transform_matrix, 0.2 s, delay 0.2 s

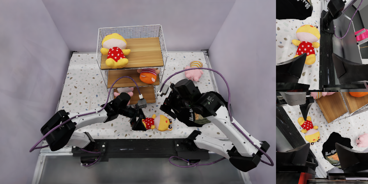R 165 -154 253, 39 48 -78, 88 -45 16, 88. L 110 -25 128, -20 -90 -39, -88 -1 48, 88. Camera -150 6 980, 47 0 -88, -1 -100 -1
right matrix: 0.279 0.877 0.391 0.165 0.750 -0.453 0.482 -0.154 0.600 0.158 -0.784 0.253; gripper: 0.088
left matrix: 0.435 -0.878 -0.200 0.110 -0.439 -0.013 -0.899 -0.025 0.786 0.479 -0.391 0.128; gripper: 0.088

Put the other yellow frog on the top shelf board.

right matrix: 0.280 0.877 0.390 0.165 0.750 -0.453 0.482 -0.154 0.600 0.158 -0.785 0.253; gripper: 0.089
left matrix: 0.194 -0.971 -0.137 0.135 -0.448 0.037 -0.893 -0.042 0.873 0.234 -0.428 0.116; gripper: 0.089
